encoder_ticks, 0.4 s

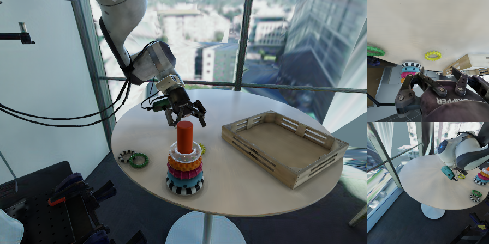R joints -10 40 30 -102 -64 97 149, 586 -14 64, -7 -76 -65, 99 -11 2, 88. Camera 202 -436 416, 54 69 -49, 78 -62 0
1934,2505,2395,886,1322,3151,3749,88

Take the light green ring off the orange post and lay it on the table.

1931,2490,2395,876,1340,3135,3732,88
